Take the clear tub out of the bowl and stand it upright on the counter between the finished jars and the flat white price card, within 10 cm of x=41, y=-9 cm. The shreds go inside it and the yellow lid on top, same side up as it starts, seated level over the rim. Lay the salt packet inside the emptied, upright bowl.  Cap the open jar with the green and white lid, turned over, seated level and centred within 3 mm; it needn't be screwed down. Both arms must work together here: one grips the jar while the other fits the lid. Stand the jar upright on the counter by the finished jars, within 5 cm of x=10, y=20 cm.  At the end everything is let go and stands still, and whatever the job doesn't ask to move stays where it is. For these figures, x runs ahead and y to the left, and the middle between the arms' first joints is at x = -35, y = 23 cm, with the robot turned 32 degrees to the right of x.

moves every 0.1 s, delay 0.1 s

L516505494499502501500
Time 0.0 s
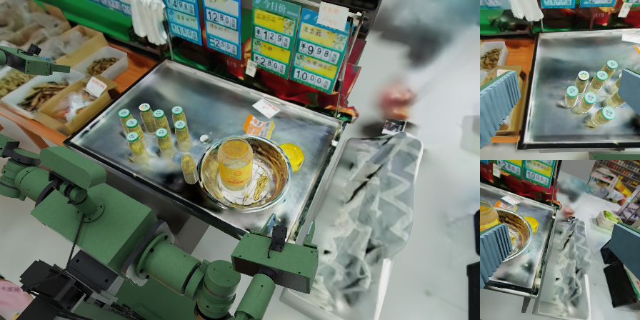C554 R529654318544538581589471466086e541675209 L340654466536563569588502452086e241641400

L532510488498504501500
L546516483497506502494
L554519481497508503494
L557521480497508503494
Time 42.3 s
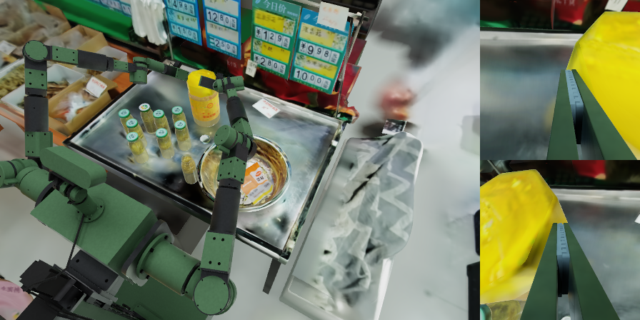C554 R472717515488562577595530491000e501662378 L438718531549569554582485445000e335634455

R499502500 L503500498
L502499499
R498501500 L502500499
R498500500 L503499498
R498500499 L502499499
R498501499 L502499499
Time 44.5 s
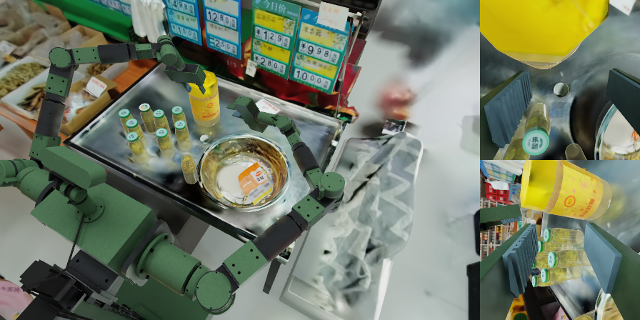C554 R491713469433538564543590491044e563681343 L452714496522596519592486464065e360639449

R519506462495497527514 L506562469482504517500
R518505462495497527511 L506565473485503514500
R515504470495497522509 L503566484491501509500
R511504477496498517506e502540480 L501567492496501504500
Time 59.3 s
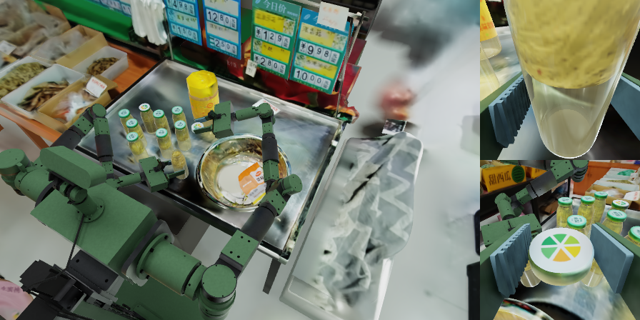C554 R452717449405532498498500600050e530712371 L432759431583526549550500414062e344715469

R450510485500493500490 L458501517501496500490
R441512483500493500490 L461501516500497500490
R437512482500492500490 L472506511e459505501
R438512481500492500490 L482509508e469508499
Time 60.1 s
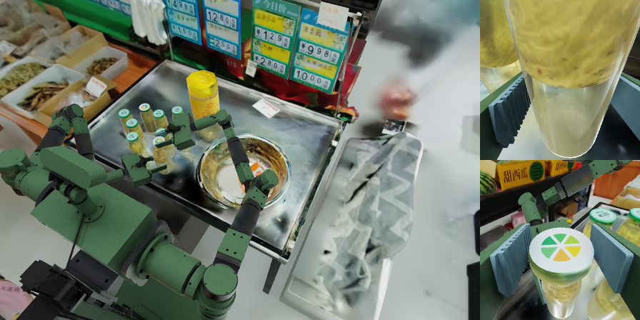C554 R411727438407532482481500598050e513719376 L412763439581525553554500416062e319717472

R492513498
R498503499 Le498505499
Le498505499
hold
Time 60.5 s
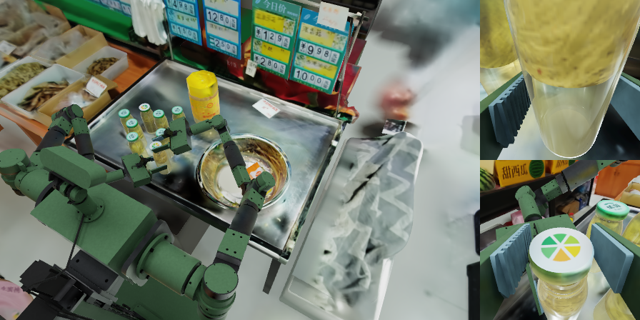C554 R408732437407532482481501598050e511722376 L412763439582525552554500416062e319718472

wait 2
R500505501
R500510502
R499509501
R499507500
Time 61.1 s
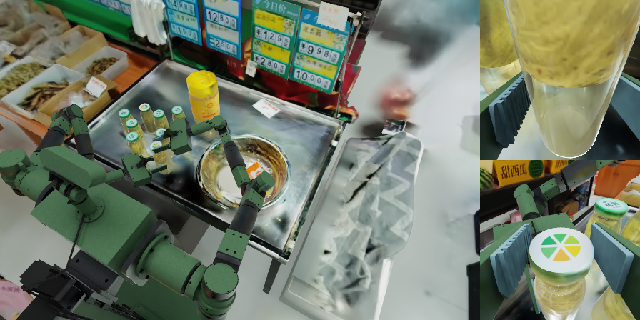C554 R408734438407532482481500598050e510723376 L412763439582525552554500416062e319718472

R500507500
R500507500
R500504500
R500503500
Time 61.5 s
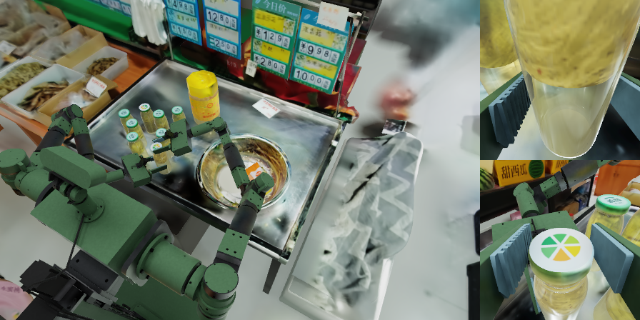C554 R408735438407531482481500598050e510724376 L412763439582525552554500416062e319718472

R500502500
R500502500
hold
hold
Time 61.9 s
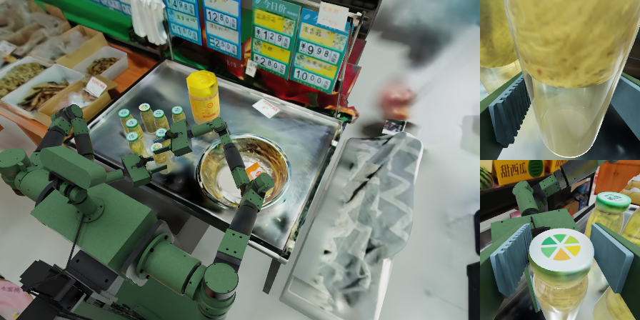C554 R408736438407531482481500598050e510724375 L412763439582525552554500416062e319718472

R500501500500504500490 L500500500500498500490
R500502500500509500490
R501503500500515500490 L500501499500497500490
R501504502501520500490 L500501500500495500490
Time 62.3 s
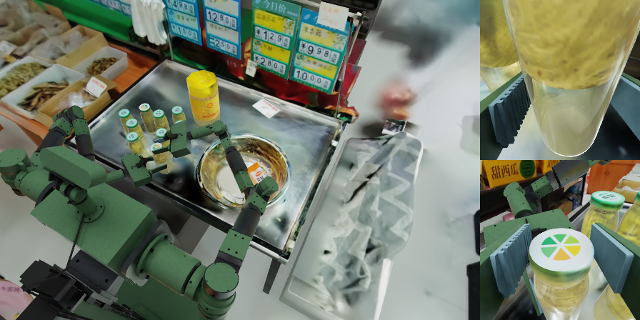C554 R408736438405531492491501600050e515727372 L412763439580524555556500417062e320720471

R502505501501521500490 L500501499500494500490
R502504501501521500490 L500500499500495500490
R502506501500521499490 L500501499500495501490e506517493
R503504501500521499490e530486489 L501501499500495501490e505518493
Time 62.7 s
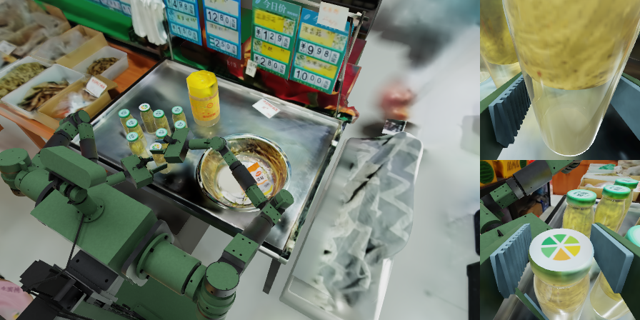C554 R408736439407530522523501597050e529732363 L412763440575524561563499422062e325725469

R502504501501521499490 L500501499500495501490
R502505500501521499490 L500501498501496501490
R501507499500516498490 L500501498501495501490
R501503499501512498490
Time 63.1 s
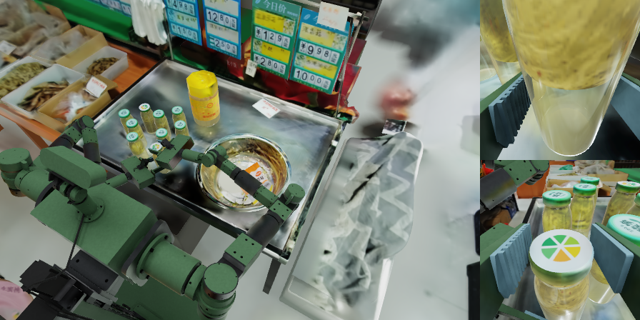C554 R408736440418529549552501586050e538724361 L411763440570524567569499428062e328731467

R502502501501515499490 L500501498500498501490e500512494
R502504501500515499490 L500500499500497500490e498513494
R501504499500512499490
R500504499500506499490
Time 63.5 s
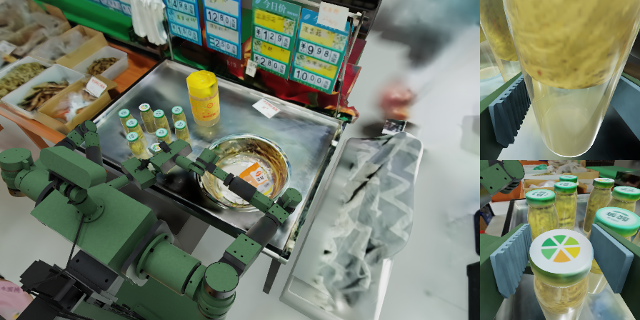C554 R408736441430530565568500573050e536729361 L411763440568524570572499431062e329735465

R500503499
R500503500
R500503499
R501503499
R501503500
R500502500
R500502499
R500500500500500499519
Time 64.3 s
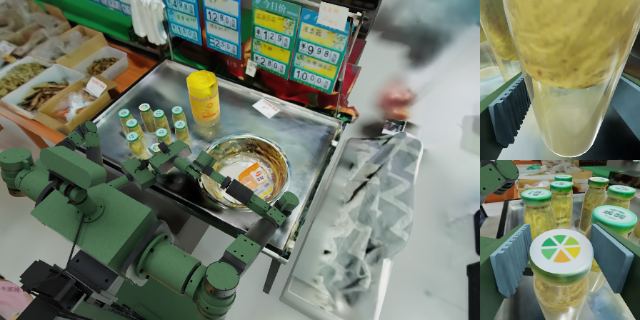C554 R408737441432530567571500571050e533734360 L411763440567524570572499431062e329736464

R500498500500500499519
R500498500500500500508
hold
hold
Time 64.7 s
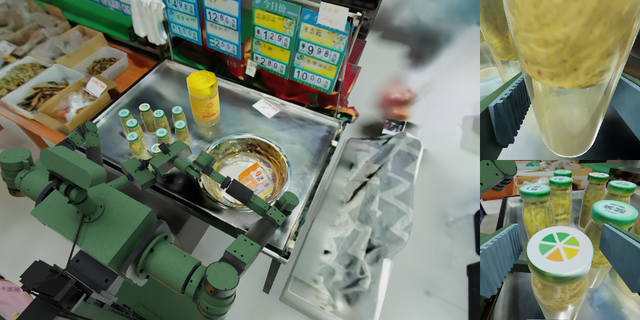C554 R409738441433531567571500571068e533733360 L412763439568524570572500430062e330736464

hold
R503488497 L500500501500499500523
R506476495 L500500501500499500523
R516471492 L500500500500500500512
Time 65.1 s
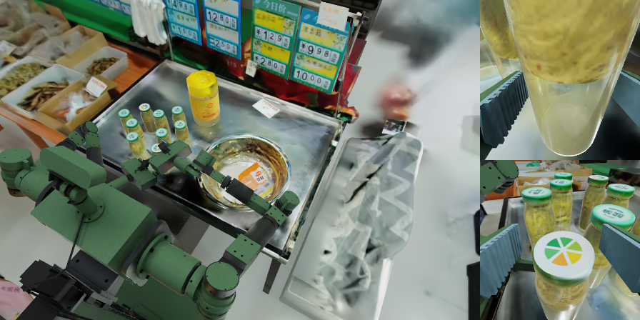C554 R409735440433532567571500571068e535732360 L412763439567525570572500431078e329736464

R526473489 Le492507497
R528479490e529474490 L491498491504502497500e485516492
R524487493e526477490 L480497481507504494500
R514493496 L477497478507504493500
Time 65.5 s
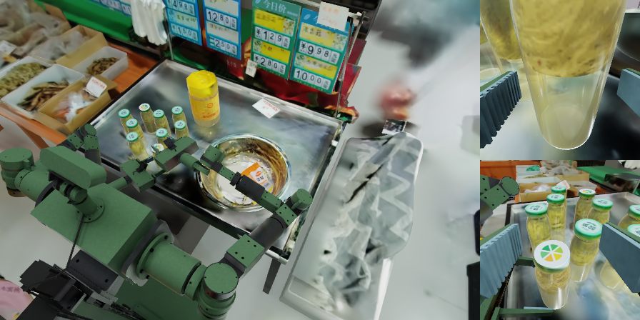C554 R419724436433531567571500571068e543723358 L409762436570520569570500429084e327740462

R505498499 L479496479507504493500
L488498488504502496500e481514491
L498500498e486507495
hold
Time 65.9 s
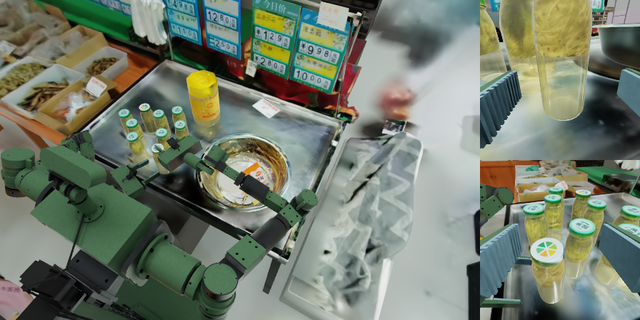C554 R421723435433531567571500570068e546720357 L403762430574509567567500426084e321746459

hold
hold
hold
hold
hold
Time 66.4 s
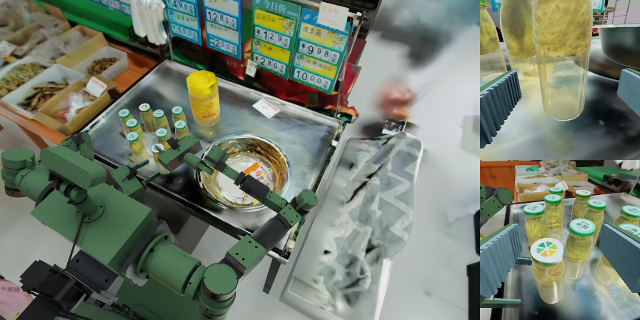C554 R421723435433531567571500570068e546720357 L403761430574509567567500426084e320747458

hold
hold
hold
hold
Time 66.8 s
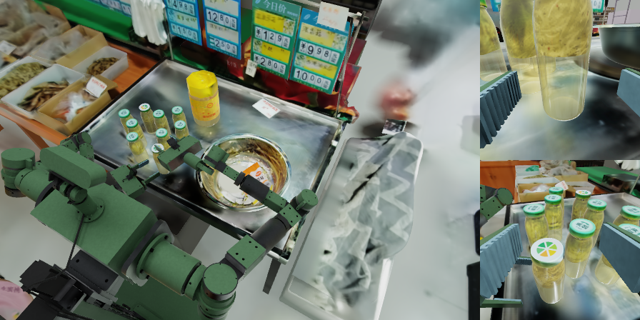C554 R421723435433531567571500570068e546720357 L403761430574509567567500426084e320747458

hold
hold
hold
hold
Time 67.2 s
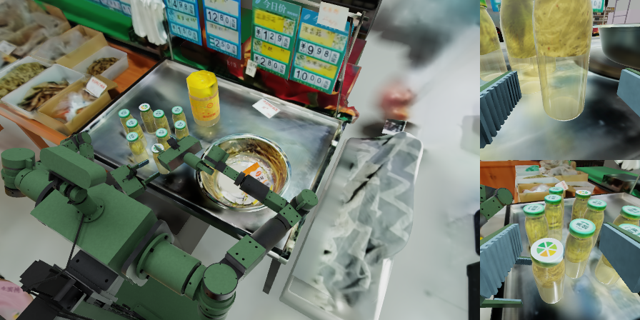C554 R421723435433531567571500570068e546720357 L403761430574509567567500426084e320747458

hold
hold
hold
hold
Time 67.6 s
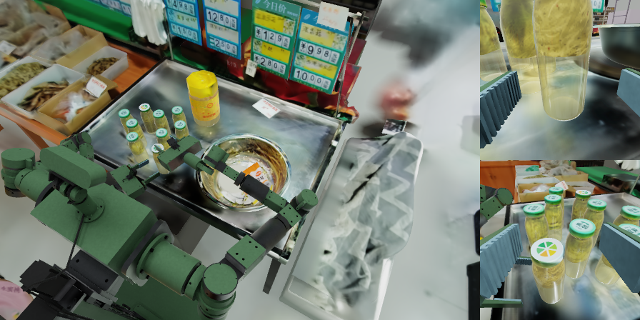C554 R421723435433531567571500570068e546720357 L403761430574509567567500426084e320747458

done
